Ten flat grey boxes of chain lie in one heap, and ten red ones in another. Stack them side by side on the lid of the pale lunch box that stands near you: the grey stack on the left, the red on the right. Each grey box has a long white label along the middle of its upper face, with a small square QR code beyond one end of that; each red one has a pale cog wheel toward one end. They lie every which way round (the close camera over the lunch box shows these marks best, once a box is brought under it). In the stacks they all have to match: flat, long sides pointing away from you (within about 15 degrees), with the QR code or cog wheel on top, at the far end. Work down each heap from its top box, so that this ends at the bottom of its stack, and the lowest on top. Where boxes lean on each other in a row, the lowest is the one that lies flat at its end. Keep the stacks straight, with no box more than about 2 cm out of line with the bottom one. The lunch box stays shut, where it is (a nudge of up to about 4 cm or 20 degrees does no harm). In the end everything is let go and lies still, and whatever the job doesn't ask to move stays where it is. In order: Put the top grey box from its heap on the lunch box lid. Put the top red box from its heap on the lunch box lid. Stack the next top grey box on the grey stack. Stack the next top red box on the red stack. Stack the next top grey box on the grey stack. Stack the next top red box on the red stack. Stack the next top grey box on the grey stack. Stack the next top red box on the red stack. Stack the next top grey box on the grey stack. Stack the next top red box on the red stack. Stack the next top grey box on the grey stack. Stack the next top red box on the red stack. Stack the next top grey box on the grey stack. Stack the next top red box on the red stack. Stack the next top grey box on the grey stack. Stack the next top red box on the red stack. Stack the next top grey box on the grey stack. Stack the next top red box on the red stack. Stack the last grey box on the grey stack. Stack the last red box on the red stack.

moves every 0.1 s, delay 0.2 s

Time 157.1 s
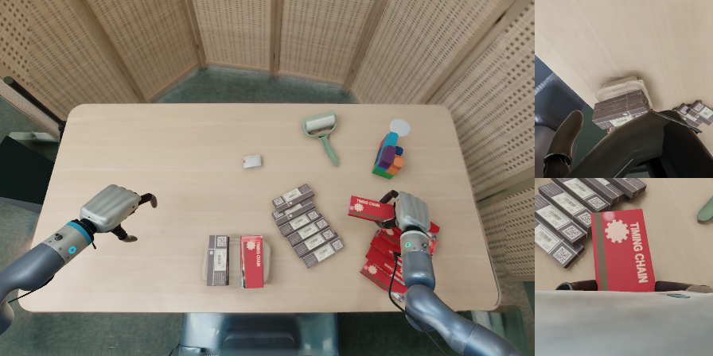C570 R573698298444580521532498595051e602619213 L423673287543589482540500592076e371592202

R438490492502475499490
R443492493501477499490
R450493494500479499490
R464495496500485499490
R473495497500490499490
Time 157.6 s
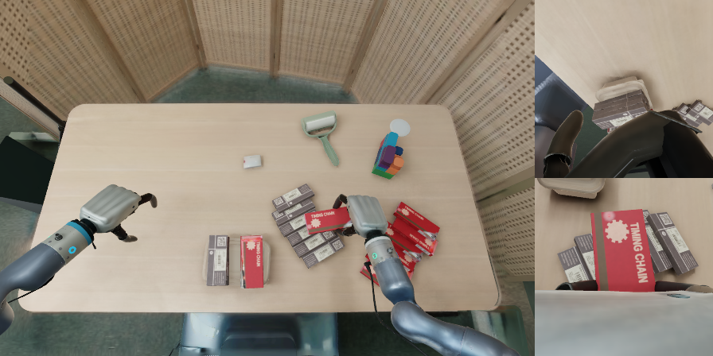C570 R543694293441581499491494599051e601618217 L423673287543589482540500592076e371592202

R486498498500496500490
R494499499
Re499498504
hold
hold
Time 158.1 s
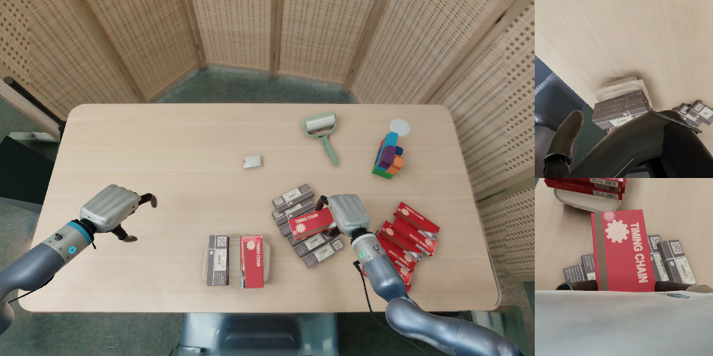C570 R534693291442581492480495598051e600616221 L423673287543589482540500592076e371592202

hold
hold
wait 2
R490492503499509498490 L510500502498500500500
R482485506499518497490 L520500504497500501500
R459484508500525500490 L536500508495501502500
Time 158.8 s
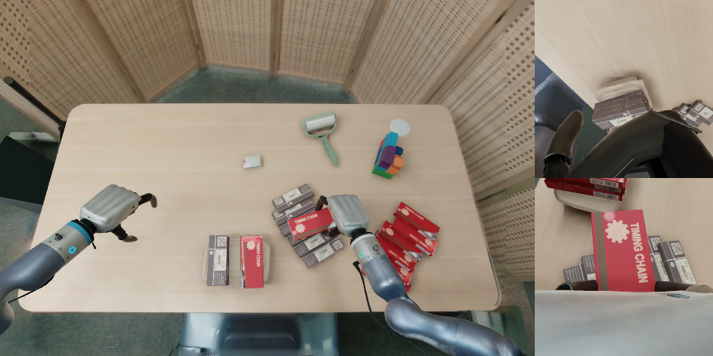C570 R535692292443582494483495598051e597617223 L424673287543588481540500592077e372592204

R449489511500531499490 L546501511493501503500
R451495506499527500490 L556500512494501503505
R461499501498521500490 L559501513495499502505
R481501500499511499490 L562502512497497501506
R490501498e485495509 L562503512499496500505
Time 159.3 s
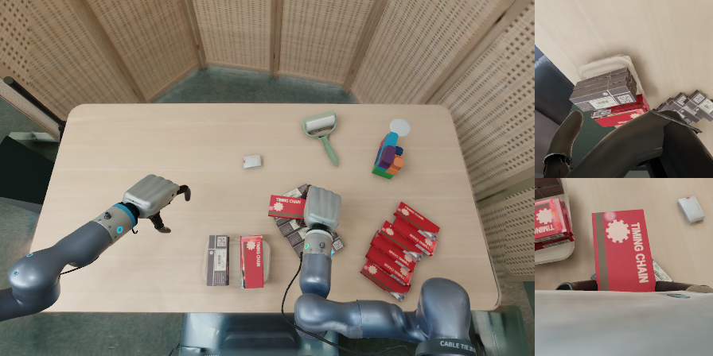C570 R519686298451585520528494596051e568634238 L446674293540587472540511591077e382585228

Re497490509 L561506512502494499500
L561507511505492498500
L561510509507492498500
L561511510508493498500
L555518506505495498500
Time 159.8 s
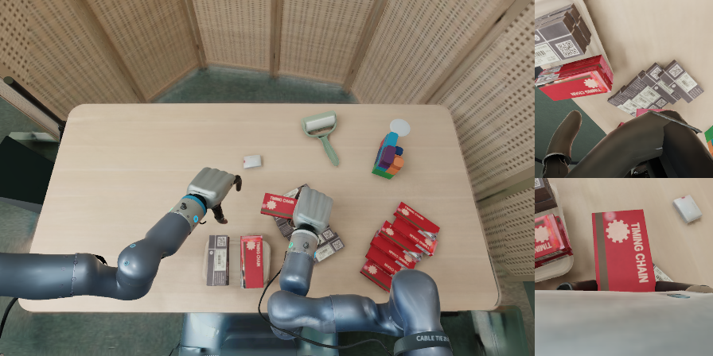C570 R515686297453585522534494594051e558634241 L478677300545587479530508595080e406594251

Re499492506 L549523501503497499500
Re499491507 L535520497
L526515494
L515510497
L511507497
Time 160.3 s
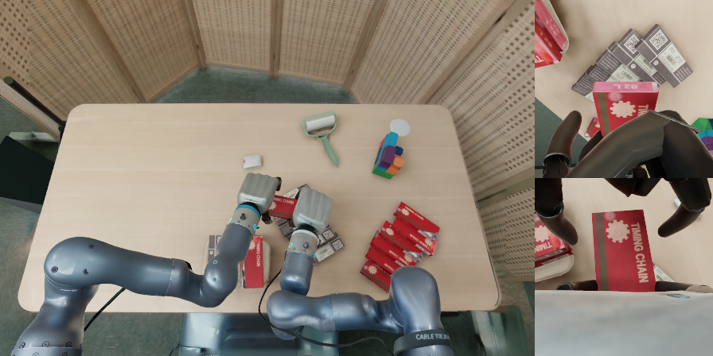C570 R515687297453585522534494594051e557632242 L502686301548587488523501597080e431609256

L505503499501500500460
L502500500501500500460
L500499501500500500470
L500500500500500500478
L500500500500500500478
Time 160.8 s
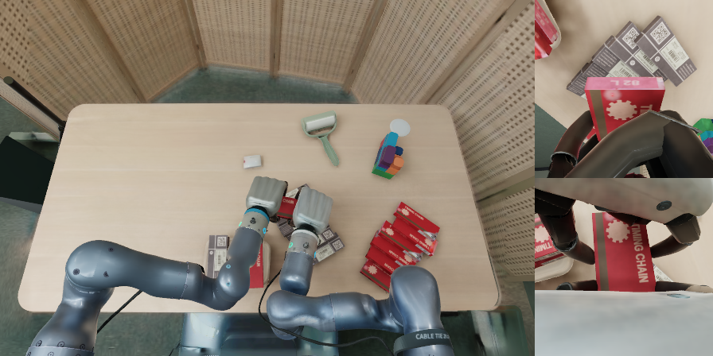C570 R515686297452585522534494594051e557632243 L506688301548587489523500597055e435612256

L501499500500500500478
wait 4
R500500500499500500532
R500500500500500500532
R500500500500500500518
R499501499500500500506
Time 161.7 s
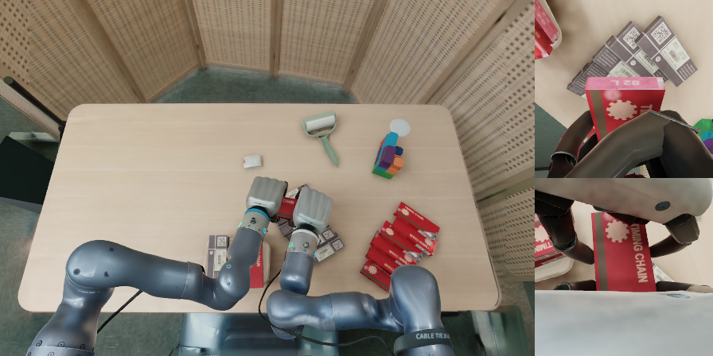C570 R516686298453585522534494594061e557632243 L506688300548587488523500597055e436612256

R499501499
R498501499
hold
R506491498
R513481496
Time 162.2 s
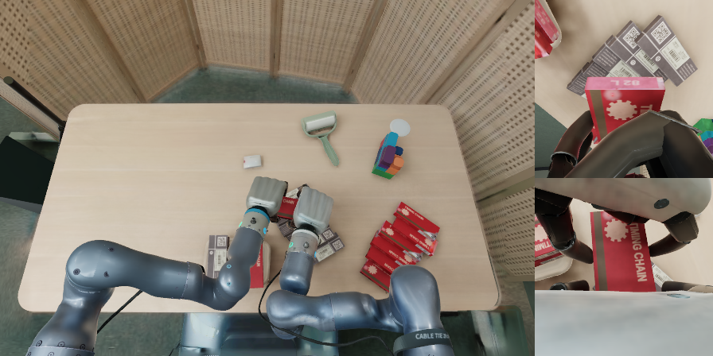C570 R516687298453585522534494594070e558631243 L506688300548587488523500597055e435612256

R518462498500500500500 L493500495499505500490
R516449500499499500500 L486500490498509501490
R513441515500495499500 L480501487497517503490
R509441528499490499500 L483501484496525504490
R508478543498487499500 L484501482496530504490
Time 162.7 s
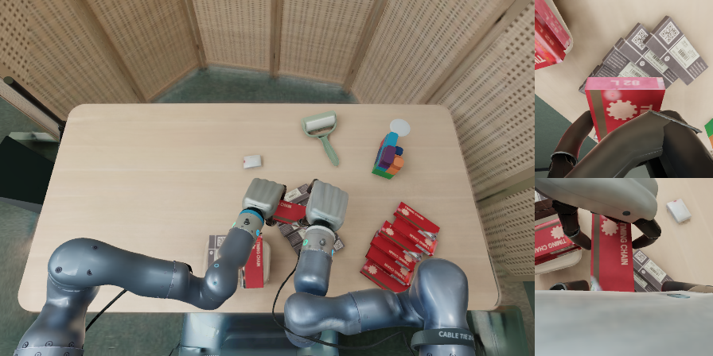C570 R521671297453586519531496595070e565624246 L503688297545587482534502594055e429609256

R507516551497485498500 L485501480496533504490
R509549539493484498500 L485502480497533504490
R507559530492483499500 L485503481499531503490
R505566519489482499500 L485504479501530501490
R502567513488481499500 L486503478502530499490
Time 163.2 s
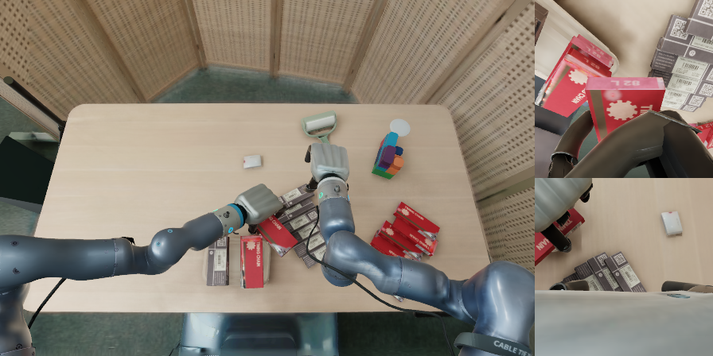C570 R523673317453588500504503600070e577614245 L496688288521588458579510561055e413598254

R499562507488481499500 L487504479503528496490
R497556504488482500500e472492518 L488505478502527494490
R495540503491487501500e469491519 L488507478500521495490
R496525505495491499500 L490508479499515495490
R494512502498496500500 L494514484499509496490
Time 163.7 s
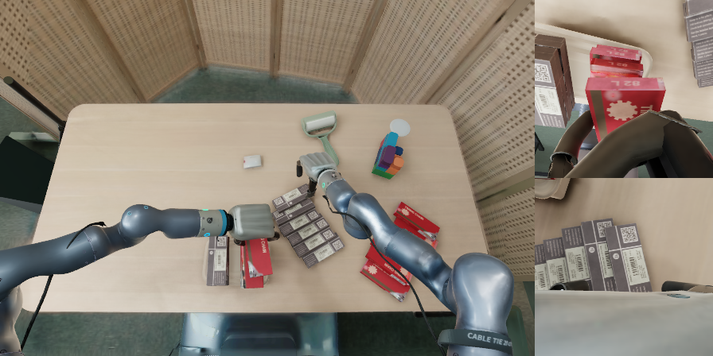C570 R525705321462586466473524593070e572615247 L490690278502591458599504514055e403606249

R494501502 L496519490499503498490
R498500500 L498518495
L499515498
L500510499
L501507499
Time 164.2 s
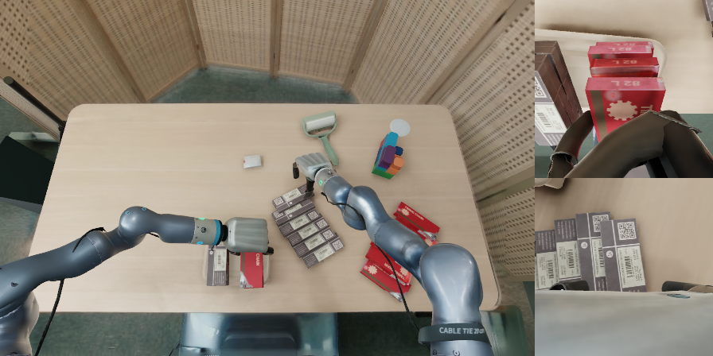C570 R524710322464585462468527591070e565613251 L487698272501591458600500502055e402615245

L501503499
hold
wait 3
R495508496
R490516492
R490522490
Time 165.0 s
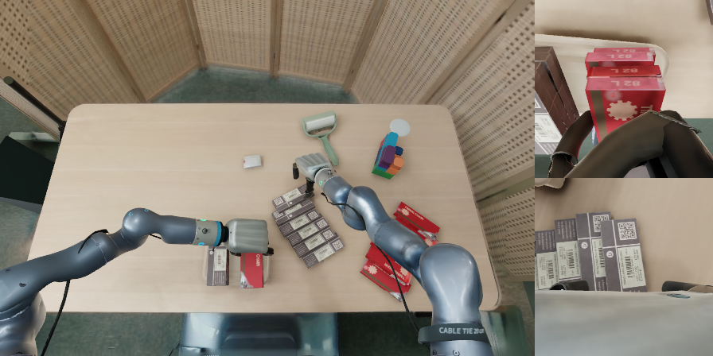C570 R524710322464585462468527591070e565614250 L487700272501591458600500502055e403617245

R495522492
R499517495500500501486
R499512497500500501486
R500506499500500500462 L500500500500500500519
R499502499500500500467 L500500500500500500519
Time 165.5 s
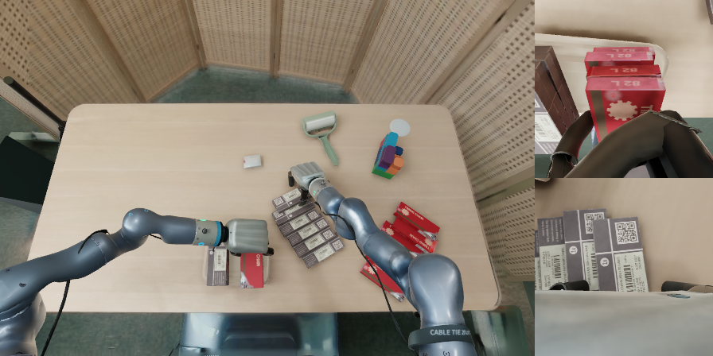C570 R521719319464585462468527591067e563623247 L487700272501591458600500503055e403618245

R499500500500500500485 L500500500500500500512
R499500500500500500487
R499500500500500500487
R499500500500500500487
R499494500 L499495500
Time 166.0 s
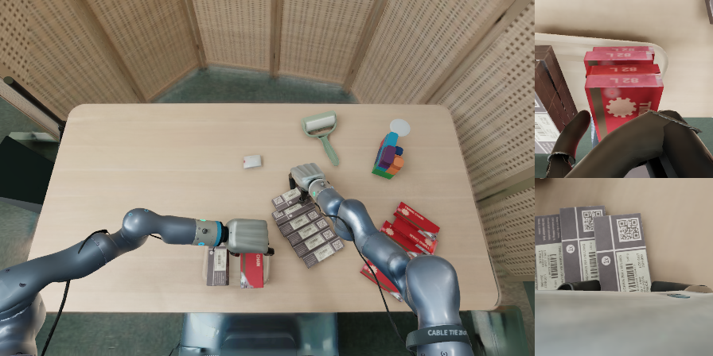C570 R521720318464585462468527591045e563623247 L487700272501591458600500503062e403617245

R499488501 L499489500
R500476504 L499480502
R502469505 L499473503
R501478504 L500482503
R501491503 L500495503
R501497502e499494503
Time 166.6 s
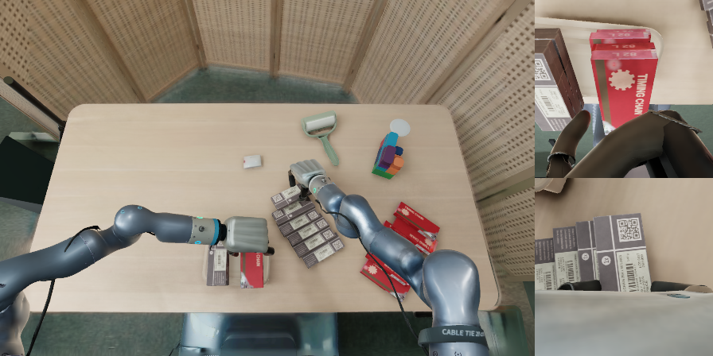C570 R520712318464585462467527591045e566618248 L487691272501590457600500503062e401612246

R501498502e498495503
R501497503
R500497503
R500498501
hold
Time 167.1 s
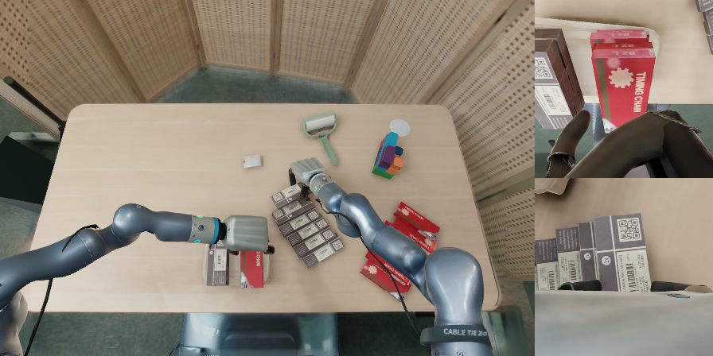C570 R520711319464585462467527591045e566616249 L487691272501591458600500503062e400611246

hold
hold
hold
R501490495503506501490 L502492505500496500500
R503479489506513501490 L505483510499492500500
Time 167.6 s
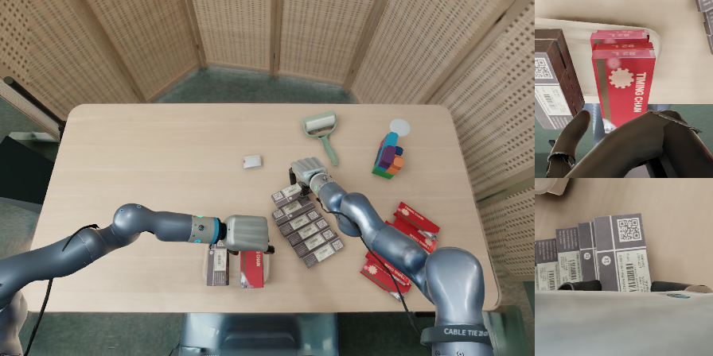C570 R521711319464585462468527591045e568617248 L487691272501591458600500503062e400610246

R510467475511523501490 L510479518499483499507
R516459464515530501490 L513480523499474499507
R513460460516532502490 L512484526500469499509
R511465461516532503490 L512486528500467499507
R506477469512524503490 L513489528499466499508
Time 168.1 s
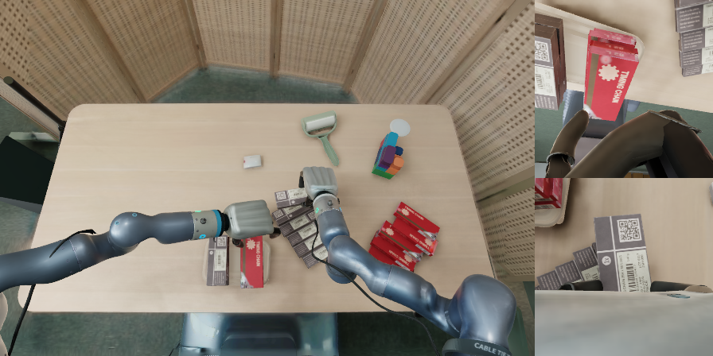C570 R524695309454588493501508600044e577626239 L492682280515589457594499533066e400603247

R502486477508518502490 L514490528499466499507
R501494489504510501490e485505504 L515493527499466499505
R497499495e495495508 L517496525498466499500
L519501523498469500500
L521504522498472500500
